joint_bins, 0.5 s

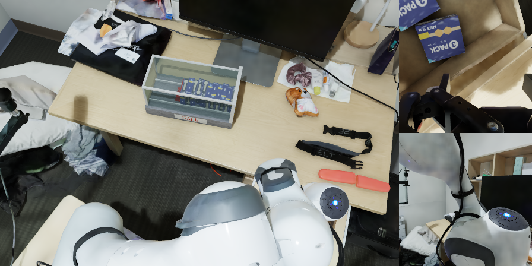R joints -76 41 29 -126 -4 168 -15, 430 -370 54, 27 12 -95, 52 81 25, 88. Camera 49 -212 1122, 39 17 -90, 40 -92 0

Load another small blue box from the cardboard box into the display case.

110 155 122 120 104 181 95 255
